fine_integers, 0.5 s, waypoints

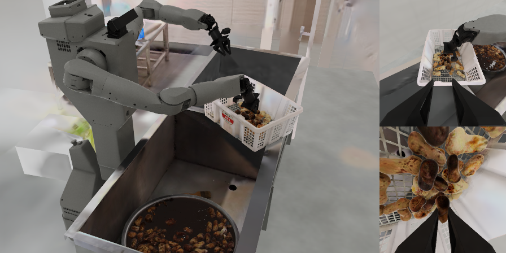R 729 286 73, 36 28 -89, 24 89 38, 17. L 511 447 313, 66 -43 -61, -55 -84 -1, 39. Camera 968 -1457 1149, -28 78 -56, 94 34 0
72883,28632,7259,4454,27374,4879,1741,51115,44735,31344,25068,-7546,12366,3911

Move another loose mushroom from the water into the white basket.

73098,28924,5829,4507,27371,4887,1521,51117,44730,31334,25070,-7533,12367,4008
